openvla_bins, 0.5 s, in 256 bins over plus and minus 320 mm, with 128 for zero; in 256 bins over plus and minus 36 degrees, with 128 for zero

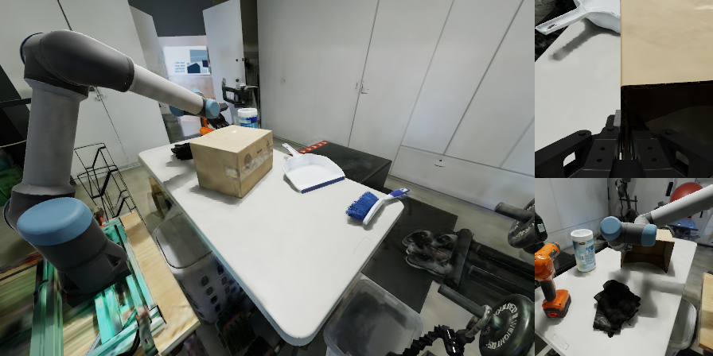R -160 -192 942, 69 72 4, -46 47 -75, 4. Camera 447, -2 -85 -53

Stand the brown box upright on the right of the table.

128 121 124 131 124 134 1
